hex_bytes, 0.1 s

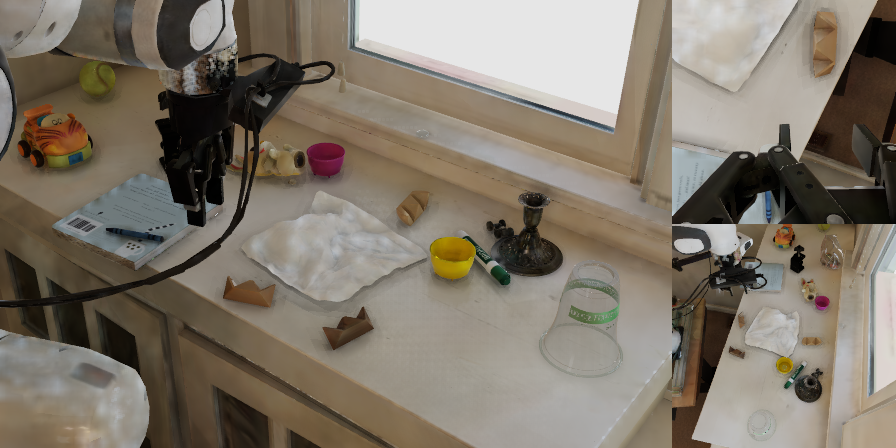R -157 580 944, -2 100 2, -30 1 -95, 50. Camera 696, 0 54 84, 100 0 0

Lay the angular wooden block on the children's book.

84581981C8008008006EC
